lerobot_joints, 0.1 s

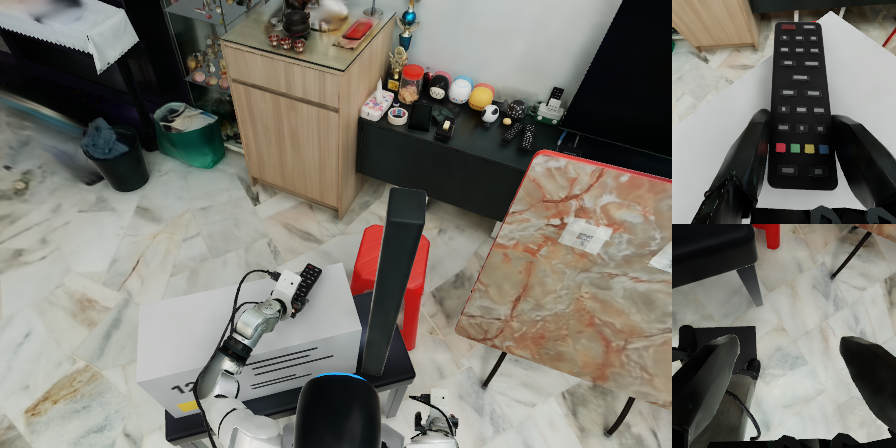R joints -12 -11 -10 78 -2 -3 8, 211 -252 124, 45 -8 -89, -2 -100 8, 76. L joints -40 46 -25 1 -56 59 6, 400 145 416, 71 -26 -66, -40 -92 -6, 46. Camera -144 6 1383, 63 4 -77, 8 -100 1
{"right_j1.pos": -12.1, "right_j2.pos": -11.5, "right_j3.pos": -9.5, "right_j4.pos": 78.1, "right_j5.pos": -2.0, "right_j6.pos": -3.3, "right_j7.pos": 7.7, "right_grip.pos": 100, "left_j1.pos": -39.7, "left_j2.pos": 45.7, "left_j3.pos": -25.0, "left_j4.pos": 1.1, "left_j5.pos": -56.3, "left_j6.pos": 59.3, "left_j7.pos": 5.8, "left_grip.pos": 61}

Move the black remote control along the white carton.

{"right_j1.pos": -12.1, "right_j2.pos": -11.5, "right_j3.pos": -9.5, "right_j4.pos": 78.1, "right_j5.pos": -2.0, "right_j6.pos": -3.3, "right_j7.pos": 7.7, "right_grip.pos": 100, "left_j1.pos": -47.5, "left_j2.pos": 49.9, "left_j3.pos": -35.6, "left_j4.pos": 13.7, "left_j5.pos": -45.1, "left_j6.pos": 46.4, "left_j7.pos": -19.3, "left_grip.pos": 2}
